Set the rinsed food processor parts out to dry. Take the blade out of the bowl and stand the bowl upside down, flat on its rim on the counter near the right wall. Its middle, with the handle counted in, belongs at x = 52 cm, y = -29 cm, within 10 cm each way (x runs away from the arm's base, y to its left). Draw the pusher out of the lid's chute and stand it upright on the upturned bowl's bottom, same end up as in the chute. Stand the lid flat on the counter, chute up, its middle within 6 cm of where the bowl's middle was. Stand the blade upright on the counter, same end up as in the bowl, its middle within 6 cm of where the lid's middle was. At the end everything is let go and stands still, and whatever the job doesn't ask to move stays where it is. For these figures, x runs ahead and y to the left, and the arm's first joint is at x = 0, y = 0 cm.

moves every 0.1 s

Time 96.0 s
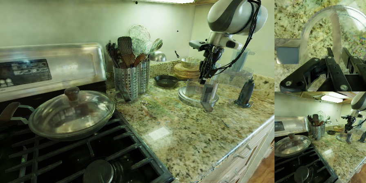C527 R578567401483598500504501600019e620440306

R500501501500500500477
R500501501500500500486
R500501500499500500495
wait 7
R498485498
R496468495
R486460481
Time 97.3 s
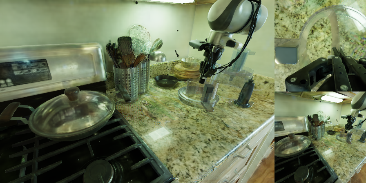C527 R577565400482598498503502600004e620439305

R477454469
R465461452
R458471437
R456481428502501498496
R458486426503502497496
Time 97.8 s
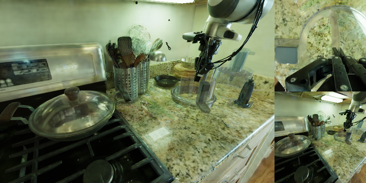C527 R562557383481598495502505600004e621434294

R460487429505502498496
R462487432505502498496
R463487434505502499496
R463486436506502499496
R465492442506502499496
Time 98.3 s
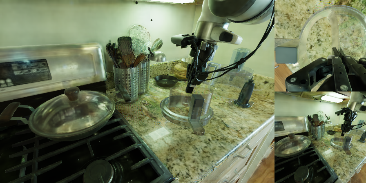C527 R545557356483598495503506600004e621431283

R467498447506502499496
R478508464506502500496
R487516479506502500496
R495517493505501500496
R498517502505501500496
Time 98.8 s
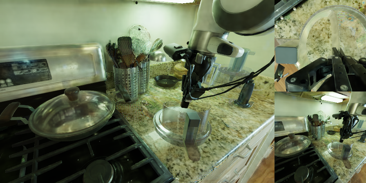C527 R539563342484599496503505600004e620430280

R497512505504501500496
R495508506504501501496
R495504506505501501496
R495502505504501501496
R496501504504500501496
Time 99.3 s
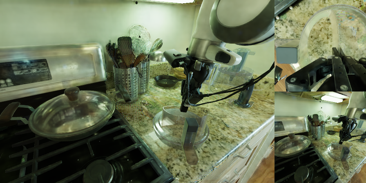C527 R539566343483599497504504600004e618431282

R496500503504500500496
R496500503504500500496
R496500503504500500496
R496500503504500500496
R497500502503501500496
R498500501
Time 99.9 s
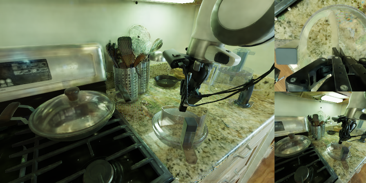C527 R538566343483599499504502600004e617431283

hold
hold
hold
hold
hold
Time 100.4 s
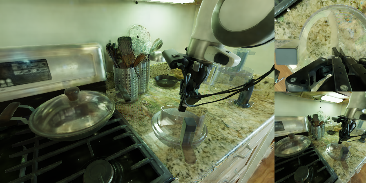C527 R537566343483599500504501600004e617431282

R501500500500500500532
R501500500500500500532
R501500500500500500530
R502500500500500500521
R502500500500500500512
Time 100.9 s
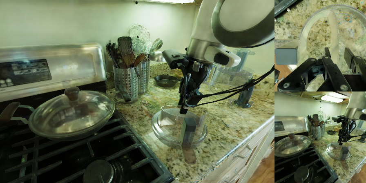C527 R538567343483599500505501600034e617431282

hold
hold
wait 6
R503482499
R506465499
R514445489500499500510
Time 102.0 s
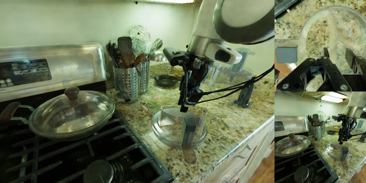C527 R538563344483598501505500600037e620430280

R522431479499499500510
R525436471499499500507
R527446466
R521468472
R514484479
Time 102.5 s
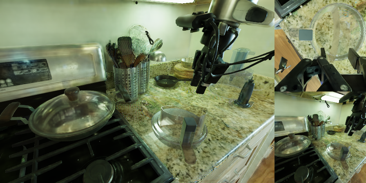C527 R544544337482598502503498600046e633427264

R507495486497502499500
R503500490497502499500
R500501493497502499500
R499500494497501500500
R498499495
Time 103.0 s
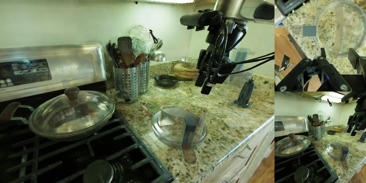C527 R546543335483599501504500600046e635427262

R498499496
R498499498
R498498499
R498498500
R499498501
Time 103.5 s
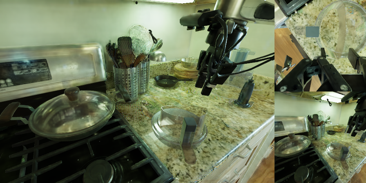C527 R546543334483599500504501600046e635427262

R499498502
R500498502
hold
hold
hold
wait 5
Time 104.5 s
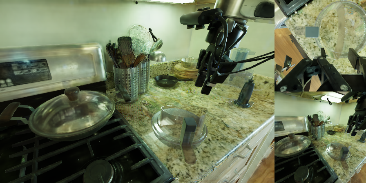C527 R546543334483598500504501600046e635427262

hold
hold
hold
hold
hold
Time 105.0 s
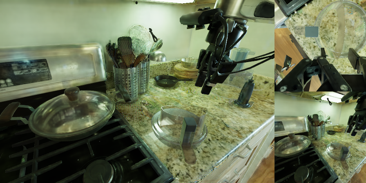C527 R546543335483598500504501600046e635427262

hold
hold
hold
hold
hold
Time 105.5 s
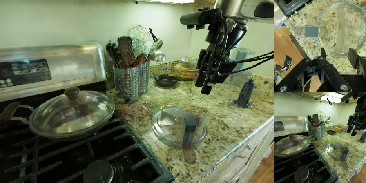C527 R546543335483598500504501600046e635427262

done
